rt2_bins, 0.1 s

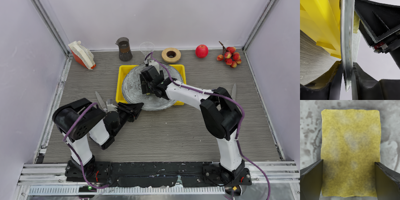R 413 37 78, 71 20 -67, 26 -97 -2, 65. L 298 91 79, 88 -43 -19, 20 -2 98, 9. Camera -115 2 853, 50 5 -87, 5 -100 -3

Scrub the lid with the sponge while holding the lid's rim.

0 129 116 131 120 127 128 183 129 129 127 128 128 129 255
